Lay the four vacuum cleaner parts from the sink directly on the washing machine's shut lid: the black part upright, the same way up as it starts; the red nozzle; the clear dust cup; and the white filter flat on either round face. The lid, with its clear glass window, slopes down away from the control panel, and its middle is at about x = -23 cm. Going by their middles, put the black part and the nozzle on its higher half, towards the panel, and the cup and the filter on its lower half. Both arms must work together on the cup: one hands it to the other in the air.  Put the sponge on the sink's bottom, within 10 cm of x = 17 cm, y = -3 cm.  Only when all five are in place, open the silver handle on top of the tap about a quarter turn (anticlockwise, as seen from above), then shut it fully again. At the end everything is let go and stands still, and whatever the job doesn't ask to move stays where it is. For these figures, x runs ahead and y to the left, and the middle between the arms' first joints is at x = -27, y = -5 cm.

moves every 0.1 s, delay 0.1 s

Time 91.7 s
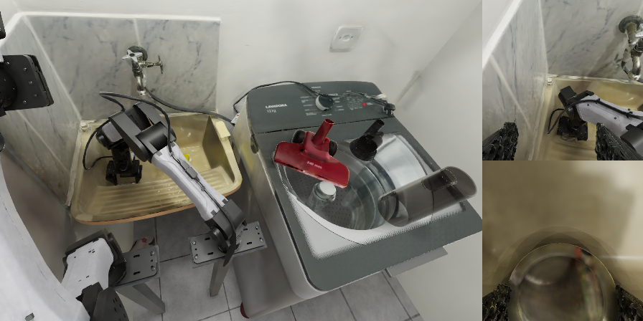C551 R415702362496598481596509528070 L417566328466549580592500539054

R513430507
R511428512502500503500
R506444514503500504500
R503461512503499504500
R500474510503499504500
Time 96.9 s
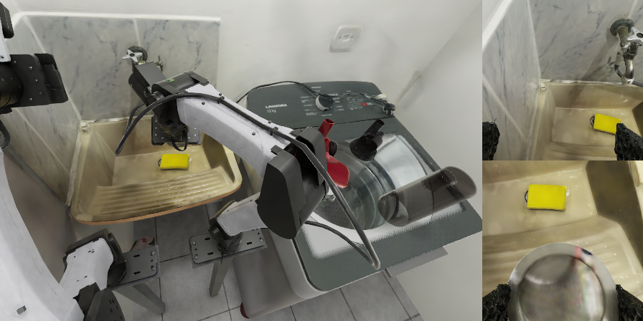C551 R474621354495587549599497516071 L417567333471547583594499534079

R534479511510506498500 L503497528506510500500
R533478510511506498500 L503496528507510501500
R535477510511507498500 L505494529508511501500
R540472512512509499500 L505495532508512501500
R531474511511507499500 L504495527506510501500
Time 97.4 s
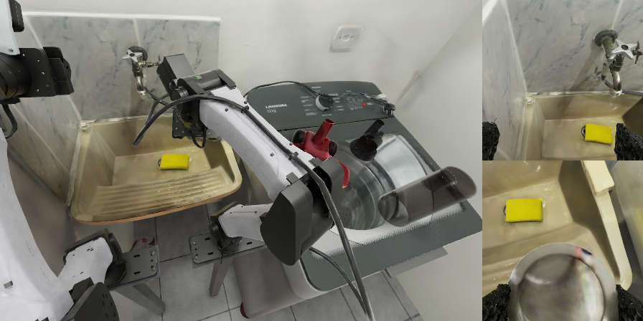C551 R487615356501584554600495506071 L417567341479542588597497524079

R531474509511507499500 L504495527507511501500
R533473507511508499500 L505495527507511502500
R541471506512510500500 L506496530508513502500
R531474505512507501500 L506496526507511502500
R530476503511507501500 L506496525507511502500
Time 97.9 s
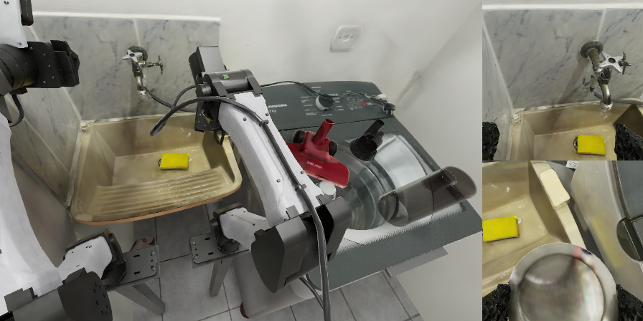C551 R502608358510580560599493492071 L418567350488538592599495515079

R530479501510507501500 L508496525507512502500
R536478500510510501500 L508496526508513502500
R527479501510507501500 L508497522507511502500
R526480498510506501500 L508499522507511502500
R529482496510508501500 L509498522507512502500
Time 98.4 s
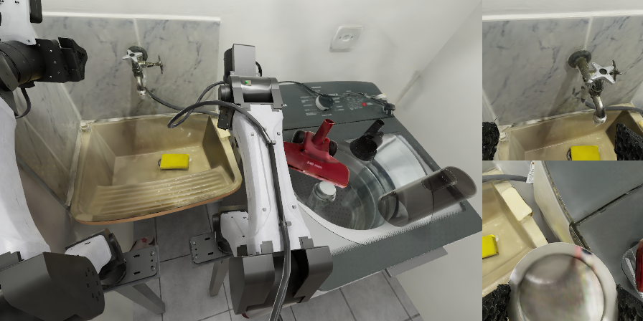C551 R516603356519576562597494477071 L418568357498533594600494505079

R537482493510511501500 L509499524508513502500
R526484497510507500500 L508500520506511502500
R524487496509506500500 L510500519507512502500
R526488494509507500500 L511499519508512502500
R535489490509511500500 L511501522508513502500
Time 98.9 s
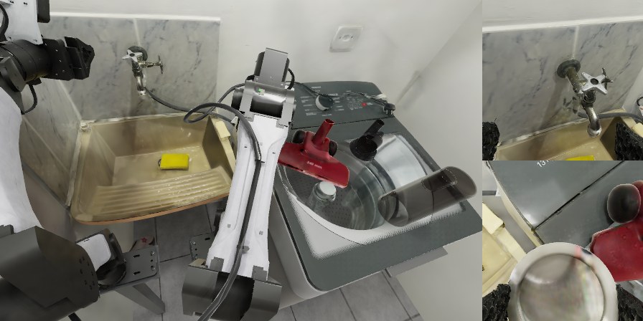C551 R530601350529574561592497460071 L419569364507527596600494494079

R525490495508507499500 L510502518506511502500
R522492495508505498500 L510501517506511502500
R525494494508505498500 L511502517507512502500
R535495488507510498500 L511504519508513502500
R525496495507506497500 L510505516506511502500
